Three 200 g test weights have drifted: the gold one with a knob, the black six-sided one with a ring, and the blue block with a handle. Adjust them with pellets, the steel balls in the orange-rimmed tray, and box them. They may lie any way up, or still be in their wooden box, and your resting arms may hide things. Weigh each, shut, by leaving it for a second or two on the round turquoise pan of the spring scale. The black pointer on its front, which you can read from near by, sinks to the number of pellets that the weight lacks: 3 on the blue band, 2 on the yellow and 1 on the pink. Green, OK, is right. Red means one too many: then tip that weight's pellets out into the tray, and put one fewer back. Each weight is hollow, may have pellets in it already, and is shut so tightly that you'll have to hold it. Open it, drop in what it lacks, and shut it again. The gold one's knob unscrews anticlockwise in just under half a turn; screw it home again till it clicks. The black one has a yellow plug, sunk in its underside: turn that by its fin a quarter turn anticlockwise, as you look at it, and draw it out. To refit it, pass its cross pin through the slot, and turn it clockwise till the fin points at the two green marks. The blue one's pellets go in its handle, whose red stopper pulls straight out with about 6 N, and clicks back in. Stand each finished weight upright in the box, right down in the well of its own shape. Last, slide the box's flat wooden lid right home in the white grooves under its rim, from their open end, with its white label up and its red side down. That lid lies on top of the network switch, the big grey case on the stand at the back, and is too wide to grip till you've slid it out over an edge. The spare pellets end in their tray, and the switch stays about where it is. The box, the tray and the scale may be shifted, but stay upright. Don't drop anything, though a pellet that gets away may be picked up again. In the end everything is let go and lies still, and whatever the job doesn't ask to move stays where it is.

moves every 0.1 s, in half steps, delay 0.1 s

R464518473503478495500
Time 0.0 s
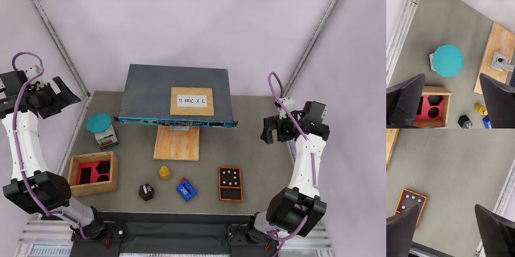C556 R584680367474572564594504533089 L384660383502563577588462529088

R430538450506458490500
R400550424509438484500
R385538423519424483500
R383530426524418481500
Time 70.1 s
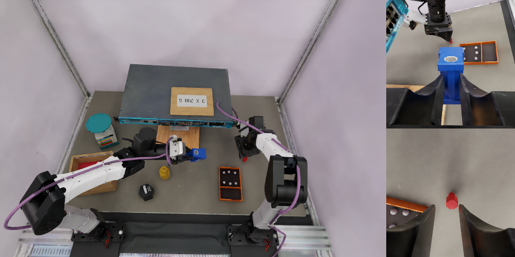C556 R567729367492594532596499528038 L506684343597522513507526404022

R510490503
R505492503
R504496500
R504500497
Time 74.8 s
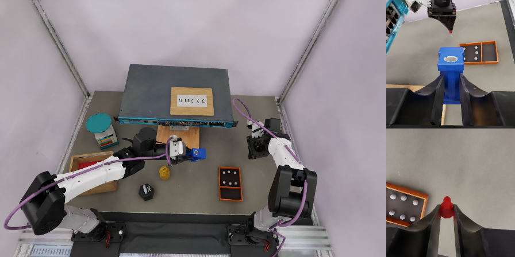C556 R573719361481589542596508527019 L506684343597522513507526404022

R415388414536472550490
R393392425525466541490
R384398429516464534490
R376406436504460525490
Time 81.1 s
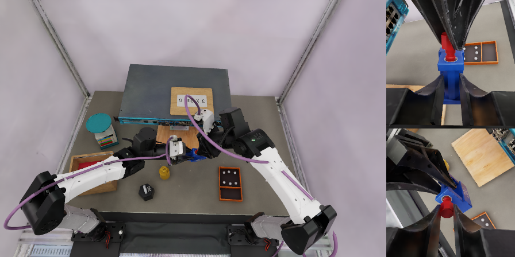C556 R509672342431566531554517582019 L506684343597522513507526404022

R492512502
R492512502
R491514504
R491514504
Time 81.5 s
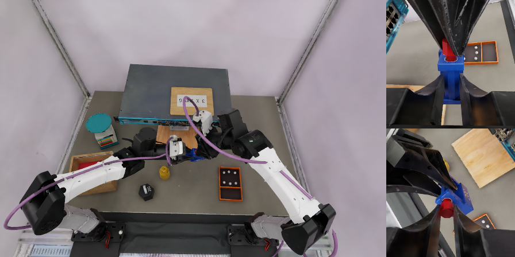C556 R508674342431566531554517582019 L506684343597523513507525404022

R488516505
R489514503 L501494498
R492510502 L501494498
R495506502 L501494498
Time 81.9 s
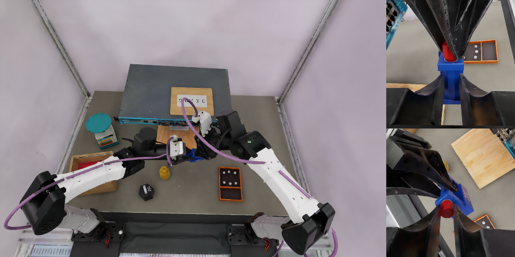C556 R507675343432566532555517582019 L506684343596523514508525403022

R495506502 L501494498
R497504501
R497506501
R496506500
R497506501
R497506501
R497504501
R497504501
R497504501
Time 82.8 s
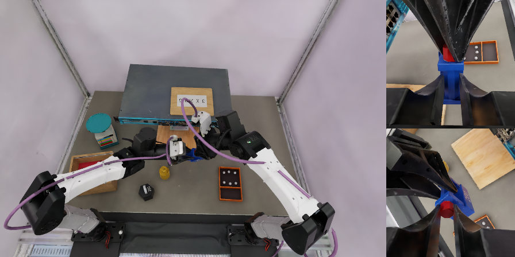C556 R507675343432566532555517582019 L506684343596523514508525404022

R497504501
L501496498
L503494499
L503494499
R498500499500500500520 L503494499
R500500500500500500520 L503494499
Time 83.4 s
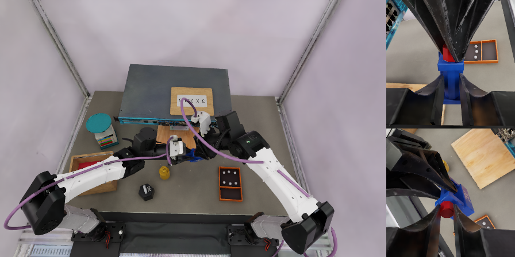C556 R507676343432566532555517582019 L506684343596523514508525403022

R498500499500500500519 L503496499
R499500497 L503494499
L503494499
R499500497 L502494501
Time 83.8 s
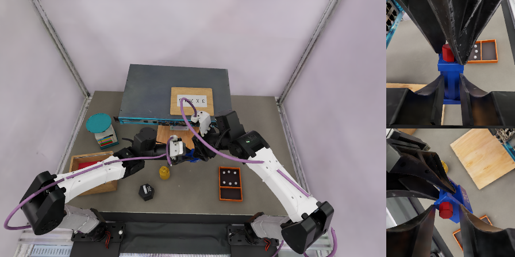C556 R507676343432566532555516582037 L506684343596524513507525403022

L502494501
R508486493 L487498502500496500490
R517472489 L475502504496492503490
R528458486 L441512508487482507490
R537444484 L406522512481472510490
R533450486 L367540513468458517490
R527460492 L340564516454446525490
R520474493 L331582512440440531490
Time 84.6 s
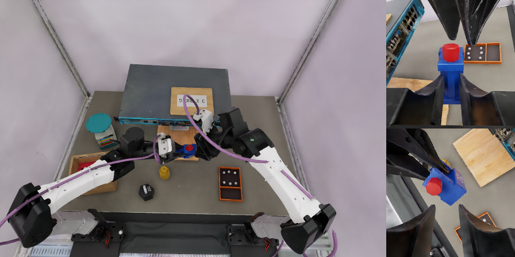C556 R508672341432566530554518582037 L496677344596518522517526405022

R519476495 L326590509430434535490
R517472498 L322594507425430536490
R516472500506500501500 L320594503420428538490
R513472501506500501500 L321592497418428537490
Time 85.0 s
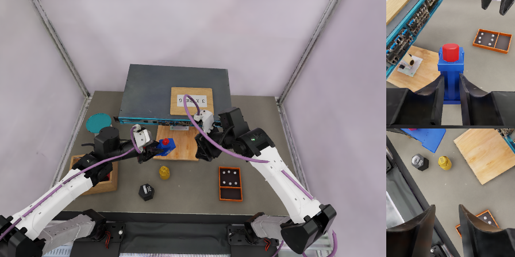C556 R509672341432567529554519582037 L473677347586527542541512409022

R509480500506500501500 L321580492422428534490
R506488497 L322578479425428532490
R504494497 L321584467429426529490
R501496498 L323582457430426527490
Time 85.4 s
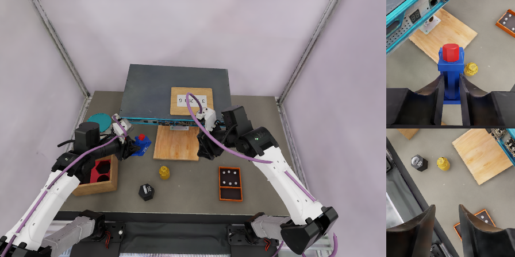C556 R511669341432566531554517582037 L449680351566546559567498426022

L323576452434424525490
L326560451435426526490
L327550452435426526490
L333556451427430524490
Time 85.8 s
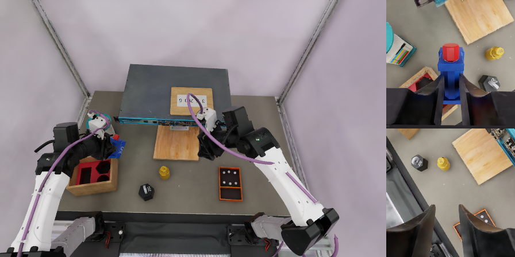C556 R511669341432566531554517582037 L424683351539561569589494456022

L335566447421430523490
L342594438417434518490
L354612428414436514490
L383614422422444509490
